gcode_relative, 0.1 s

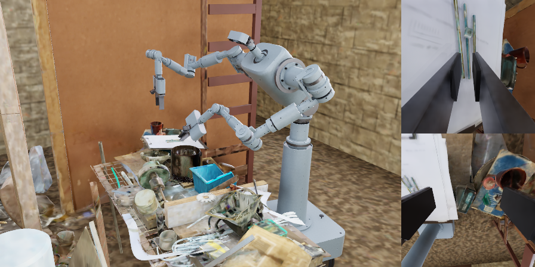R 477 -493 270, 0 0 -100, -3 -100 0, 88. L 405 -283 122, 46 -55 -69, 1 -78 62, 14. Camera 1001 1677 896, -32 -88 -34, -94 34 0

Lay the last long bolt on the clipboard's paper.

T1 G91 G1 X0.0 Y0.0 Z0.0 A0.0 B0.0 C0.0 S87.6
T2 G91 G1 X-3.1 Y4.9 Z6.9 A0.3 B0.2 C0.1 S13.3
